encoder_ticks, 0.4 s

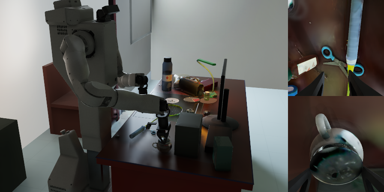R joints -60 -47 90 94 49 38 58, 557 -174 75, 11 1 -99, -10 99 0, 73. L joints -1 31 -36 -127 -56 38 80, 357 30 143, 22 -34 -91, -95 12 -28, 34. Camera 963 -1655 905, -32 88 -34, 94 34 0
1364,1514,3072,3117,2606,2481,2712,73,2042,2395,1636,603,1409,2480,2963,34

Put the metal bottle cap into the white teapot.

1366,1517,3073,3109,2615,2486,2701,69,2042,2395,1636,602,1409,2480,2963,34
